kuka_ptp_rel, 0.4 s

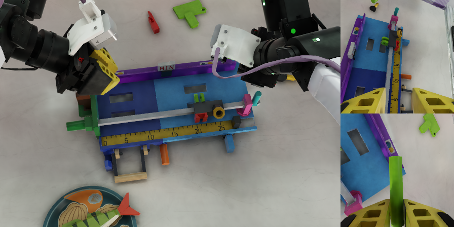R joints 16 98 86 -47 -3 -59, 416 -181 175, 47 18 -86, 86 -29 41, 11. L joints -16 107 100 -64 51 46, 355 67 229, -3 -80 -60, -94 -18 29, 26. Camera 3 2 859, 40 -5 -91, -3 -100 4

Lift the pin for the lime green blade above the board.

R: PTP_REL {A1 5.94, A2 -0.90, A3 -0.14, A4 1.65, A5 0.16, A6 -5.38}
R: GRIP(0.0)
L: GRIP(26.2)
